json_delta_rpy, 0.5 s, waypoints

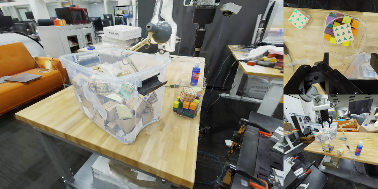R 444 -101 296, 3 -1 -100, -34 94 -2, 70. Camera 241 499 433, 56 -66 -49, -77 -64 -2

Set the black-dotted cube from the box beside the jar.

{"arm": {"position": {"x": 127.3, "y": 120.0, "z": 25.4}, "rotation": {"roll": -3.5, "pitch": -1.0, "yaw": 0.0}, "grip": 1.00}}
